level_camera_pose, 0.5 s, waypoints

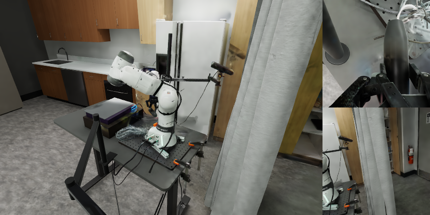R -71 634 1259, -4 86 -51, -92 -23 -32, 40. Camera 727, 0 43 90, 100 0 0
R482659565496586449408477468040

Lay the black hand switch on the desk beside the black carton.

R477668570493588453412473460000
